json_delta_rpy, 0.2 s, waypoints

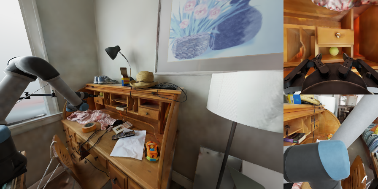R 634 289 283, 95 20 -23, -20 98 0, 78. Camera 93 -732 509, 84 50 -21, 51 -86 0

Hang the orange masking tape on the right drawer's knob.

{"arm": {"position": {"x": -74.6, "y": -63.4, "z": -17.1}, "rotation": {"roll": -3.4, "pitch": 19.7, "yaw": -2.6}}}
